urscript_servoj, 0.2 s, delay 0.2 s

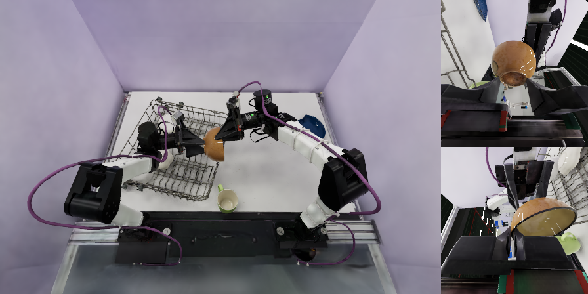R joints 26 96 74 -7 -70 61, 263 17 296, -16 98 -15, 6 -15 -99, 7. L joints -11 88 35 52 70 -87, 265 78 236, 15 -99 0, -6 -1 100, 68. Camera -111 12 857, 51 0 -86, 0 -100 0
servoj([0.4548, 1.6797, 1.2988, -0.1192, -1.2247, 1.0629]) # right
rq_move(236) # right
servoj([-0.2000, 1.5274, 0.6122, 0.9107, 1.2156, -1.5114]) # left
rq_move(65) # left

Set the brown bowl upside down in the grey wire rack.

servoj([0.4617, 1.6786, 1.3049, -0.1362, -1.2162, 1.0490]) # right
rq_move(149) # right
servoj([-0.1818, 1.5187, 0.5941, 0.9304, 1.2349, -1.5183]) # left
rq_move(104) # left
